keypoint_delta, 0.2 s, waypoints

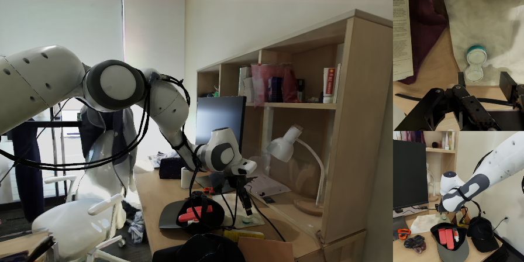R 210 422 715, 34 94 1, -5 0 100, 49. Camera 483, 0 15 99, 100 -2 0

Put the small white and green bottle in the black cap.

R493516495510496504506496504
